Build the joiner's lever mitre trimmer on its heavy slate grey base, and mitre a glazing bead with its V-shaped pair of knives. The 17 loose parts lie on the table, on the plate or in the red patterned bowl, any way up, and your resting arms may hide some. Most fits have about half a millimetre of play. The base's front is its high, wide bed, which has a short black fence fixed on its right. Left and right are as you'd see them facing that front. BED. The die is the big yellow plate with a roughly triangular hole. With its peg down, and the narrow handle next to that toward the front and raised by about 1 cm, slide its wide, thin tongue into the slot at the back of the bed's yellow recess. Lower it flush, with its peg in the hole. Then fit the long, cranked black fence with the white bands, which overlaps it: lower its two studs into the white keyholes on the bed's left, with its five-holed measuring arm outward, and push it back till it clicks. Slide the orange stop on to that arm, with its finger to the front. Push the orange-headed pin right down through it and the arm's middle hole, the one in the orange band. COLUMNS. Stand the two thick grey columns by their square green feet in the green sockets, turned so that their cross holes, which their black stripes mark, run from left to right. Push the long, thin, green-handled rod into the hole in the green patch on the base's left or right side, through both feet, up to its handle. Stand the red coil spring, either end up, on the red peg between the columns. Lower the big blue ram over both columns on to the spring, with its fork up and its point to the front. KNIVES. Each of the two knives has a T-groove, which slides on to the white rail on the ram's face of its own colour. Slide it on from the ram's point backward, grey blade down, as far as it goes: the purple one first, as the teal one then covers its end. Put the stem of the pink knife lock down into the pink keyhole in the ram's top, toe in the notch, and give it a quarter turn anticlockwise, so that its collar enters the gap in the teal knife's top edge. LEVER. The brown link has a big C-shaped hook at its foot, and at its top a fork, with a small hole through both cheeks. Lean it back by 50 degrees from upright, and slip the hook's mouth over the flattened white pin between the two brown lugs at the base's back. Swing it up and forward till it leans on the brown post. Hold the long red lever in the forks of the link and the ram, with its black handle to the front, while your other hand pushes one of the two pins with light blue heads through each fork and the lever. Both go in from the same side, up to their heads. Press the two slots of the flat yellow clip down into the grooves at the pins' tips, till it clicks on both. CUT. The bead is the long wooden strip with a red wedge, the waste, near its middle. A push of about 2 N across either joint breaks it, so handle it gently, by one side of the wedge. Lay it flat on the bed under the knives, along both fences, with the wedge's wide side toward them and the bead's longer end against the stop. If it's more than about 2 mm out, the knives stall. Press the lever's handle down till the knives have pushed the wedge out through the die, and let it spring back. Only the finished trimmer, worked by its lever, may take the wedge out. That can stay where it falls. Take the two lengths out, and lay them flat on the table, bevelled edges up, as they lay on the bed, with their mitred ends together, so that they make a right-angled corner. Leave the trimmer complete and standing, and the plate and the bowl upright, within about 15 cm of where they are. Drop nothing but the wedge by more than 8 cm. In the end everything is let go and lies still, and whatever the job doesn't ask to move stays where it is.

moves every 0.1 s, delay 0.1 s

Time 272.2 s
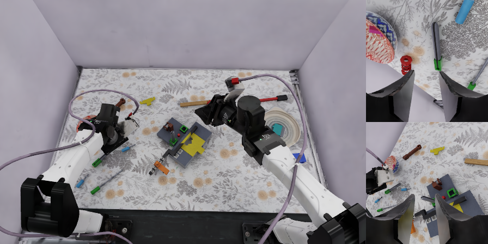C563 R514659346437530572574551544030 L421705330483595525562530427037

R502500500497500503500 L483516484485495491500
R500502500498499502500 L488514483486496491500
R499504500 L491511485488497491500
R499504500 L491511484489496492500
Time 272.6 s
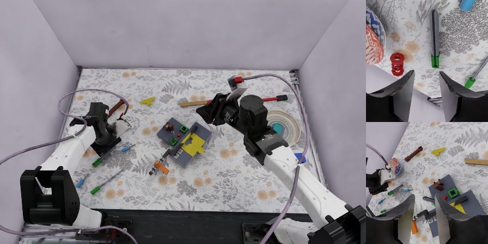C563 R515658346437529572573554542030 L414710327488598514568518429037

R499505500 L494509485490497492500
R499505501 L496508486491497492500
R499505501 L496508486491497493500
R499505501 L497507487492498493500
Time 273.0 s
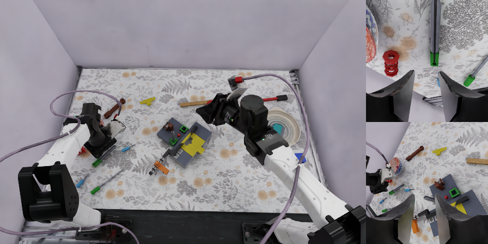C563 R515658346436529571572554543030 L411712325492599508572511432037

R500505501 L498506488492498493500
R500505501 L498506487492498493500
R500505502 L498506487492498493500
R500505502 L500505488493499494500
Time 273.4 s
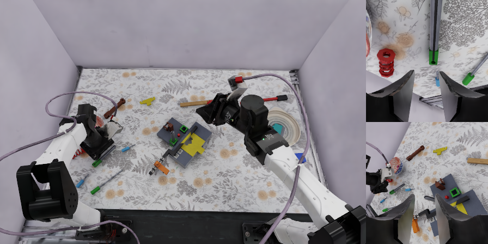C563 R515657346436529571572555543030 L409713323495600505575507434037

R500504501 L501503491494500495500
R500504501 L503503492494500496500
R500504501 L503503492494500496500
R500503501 L503503493495500496500
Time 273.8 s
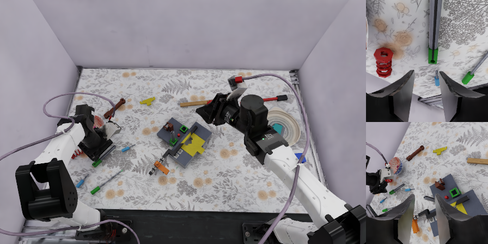C563 R515658346436529571572555543030 L408714322497600503575505434037

R500503500 L503502493495500496500
R500502500 L502502494496500497500
L502501496497500498500
L501500497
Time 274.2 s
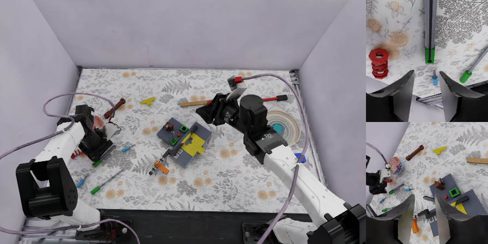C563 R515658346436529571572555543030 L409714321499600500575501434037

hold
hold
hold
hold
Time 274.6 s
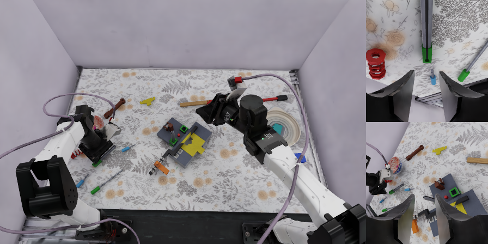C563 R515659346436529571572555543030 L409714320500600498575499434037

hold
L501504502
L503507502501500500500
L504511503502501500500
L505515504
L505519501
L504520500
L504518499
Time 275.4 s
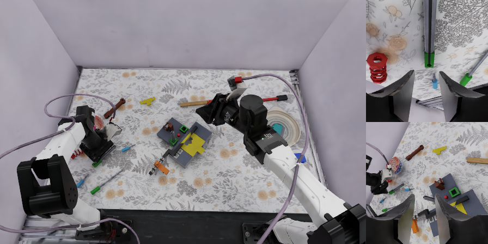C563 R515659346436529571572555543030 L409717321500600500575500434037

L504515500
L504515500
L504514499
L504515498
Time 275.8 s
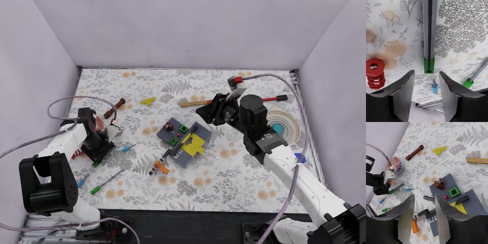C563 R515659346436529571572555543030 L409720321500600500575500434037

L504514498
L504512498
L504511498
L504508498
